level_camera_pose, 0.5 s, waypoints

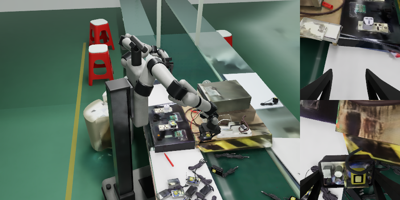R 338 1124 1256, -16 98 11, 94 12 32, 69. L 142 1052 1880, 18 62 -77, -97 0 -23, 46. Base. Camera 1277, 0 56 83, 100 0 0
R585781564484598511594512532069 L536763720518562423403500477046 B500500500

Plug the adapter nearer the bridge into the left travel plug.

R558771586491599508564499577027
